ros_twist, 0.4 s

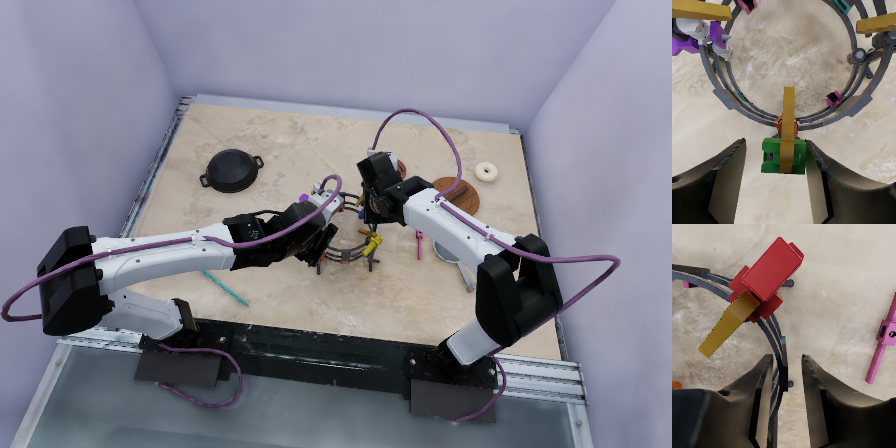R 321 -109 110, 53 6 -84, 16 -99 3, 23. L 224 32 129, 60 -36 -72, -53 -84 -2, 48. Camera -118 -37 864, 47 3 -88, 10 -99 2

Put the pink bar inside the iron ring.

right_twist: {linear: {x: -0.015, y: -0.011, z: 0.058}, angular: {x: -0.01, y: 0.03, z: -0.01}}
right_gripper: {position: 0.024}
left_twist: {linear: {x: -0.026, y: 0.029, z: 0.054}, angular: {x: 0.06, y: 0.03, z: 0.01}}
left_gripper: {position: 0.048}
